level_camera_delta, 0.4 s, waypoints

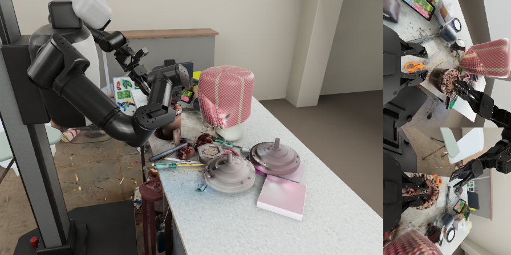R -102 557 1229, -17 65 74, 98 1 21, 12. L -182 572 1377, 63 71 -33, -47 0 -88, 38. Camera 720, 1 49 87, 100 -2 0

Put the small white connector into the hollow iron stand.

R499505500500500500488 L498502502500500500500
